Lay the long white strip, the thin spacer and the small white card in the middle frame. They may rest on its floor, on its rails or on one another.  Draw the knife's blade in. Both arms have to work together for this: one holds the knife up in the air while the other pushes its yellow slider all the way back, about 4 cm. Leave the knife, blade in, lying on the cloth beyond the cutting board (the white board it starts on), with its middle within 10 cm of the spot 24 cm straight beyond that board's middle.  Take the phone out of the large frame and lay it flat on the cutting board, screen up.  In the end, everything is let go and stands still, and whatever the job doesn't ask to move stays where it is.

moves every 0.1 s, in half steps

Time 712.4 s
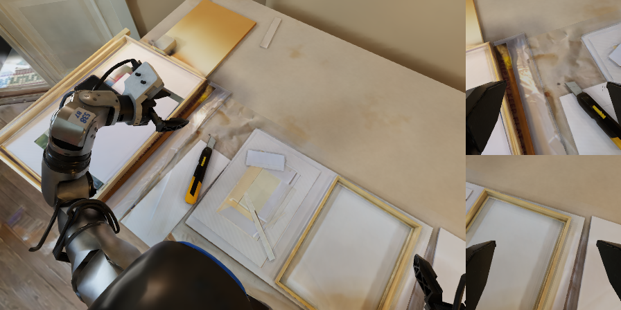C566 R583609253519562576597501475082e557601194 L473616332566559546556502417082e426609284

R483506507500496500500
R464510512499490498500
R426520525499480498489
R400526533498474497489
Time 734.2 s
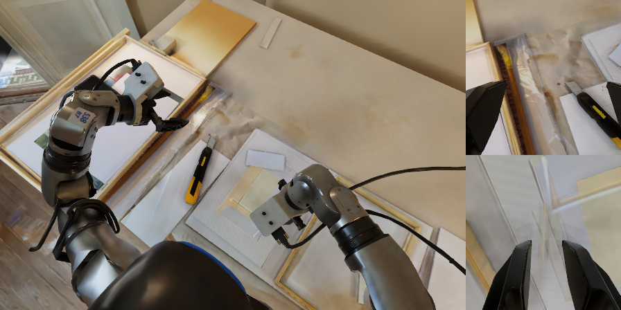C566 R526642276481597487444500583023e550589241 L473616332566559546556502417082e426609284

R502520499499504498491e497494502
R502518499501504497495e495492503
R502516499
R498518497
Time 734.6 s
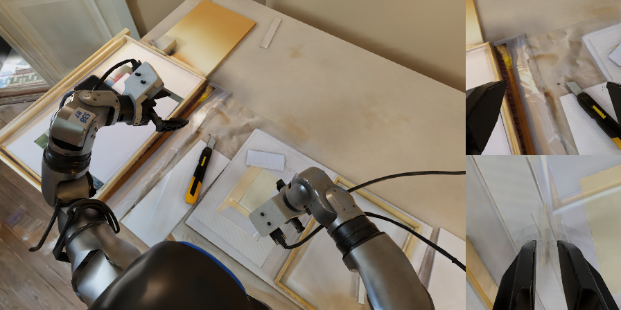C566 R526645276482598488445500584017e550588241 L473616332566559546556502417082e426609284

R501516497
R503518498
R503520498
R504518499
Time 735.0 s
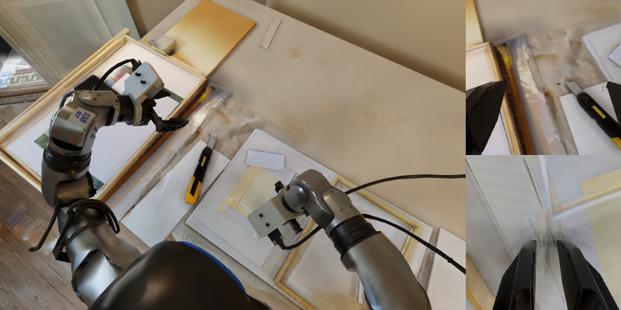C566 R525648276481597487446500584017e549589242 L473616332566559546556502417082e426609284

R504518499
R504520499
R500500500500500500500
hold
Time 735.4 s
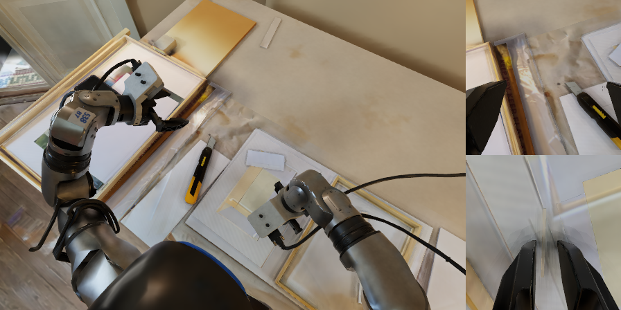C566 R525648276481597488445500583017e549590242 L473616332566559546556502417082e426609284

hold
hold
R500502500500500500483
R502504499500500500483
R500504500500500500495
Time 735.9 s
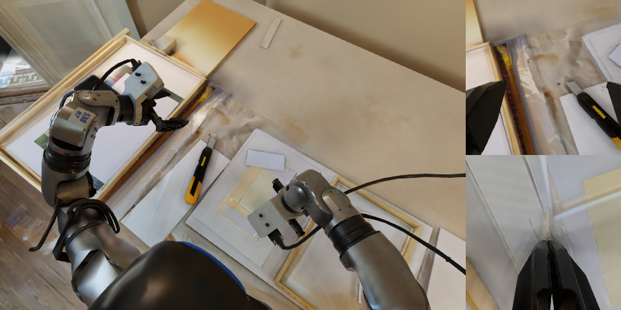C566 R525648276482597487445500584001e549589242 L473616332566559546556502417082e426609284

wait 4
R500494500
R500484500
R502462499
R502440499
R534440490499520503499
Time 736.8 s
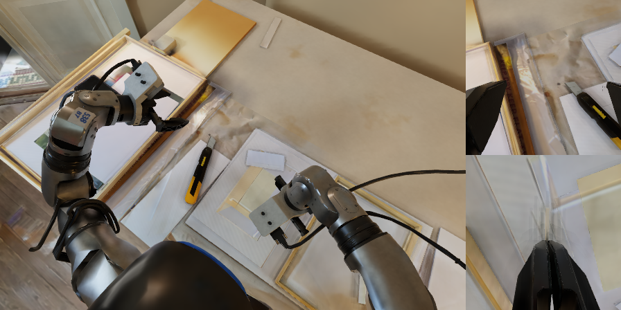C566 R527642276482598488447500585001e550587240 L473616332566559546556502417082e426609284

R565450478497538507499
R595470470496556508499
R603484467497562509499
R605496466496566508499
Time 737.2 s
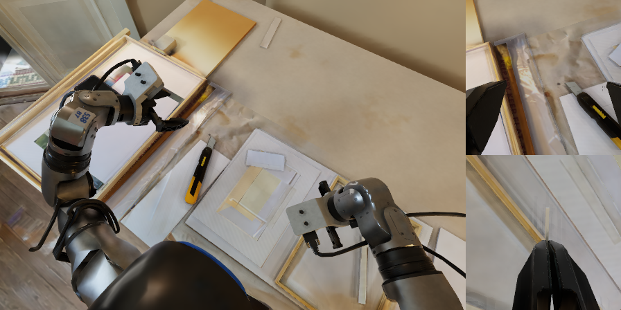C566 R543637271475597494478500598001e556585230 L473616332566559546556502417082e426609284

R599500468497564507499
R577508475499554506499
R560516482499544503499
R535526491499526503499e501504494
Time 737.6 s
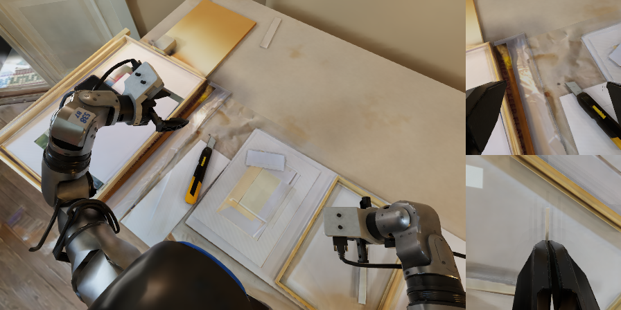C566 R555639266472596501507501600001e558586223 L473616332566559546556502417082e426609284

R519532497501514502499
R508532497
R502530499
R500518500
